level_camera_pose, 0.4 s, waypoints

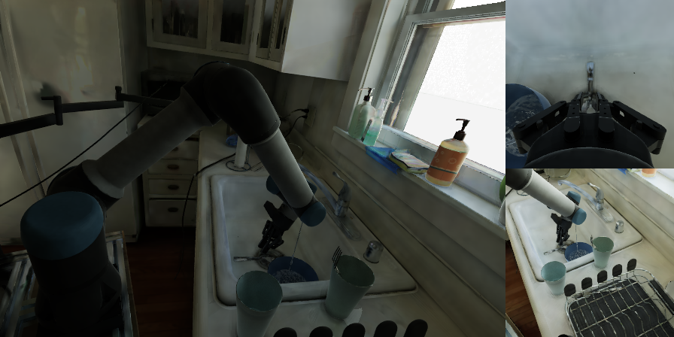R 133 658 720, -43 88 -20, -23 10 97, 28. Camera 525, 6 42 90, 99 -14 0
R533665430457588480477510597028

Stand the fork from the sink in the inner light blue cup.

R535674430458589480476510597027
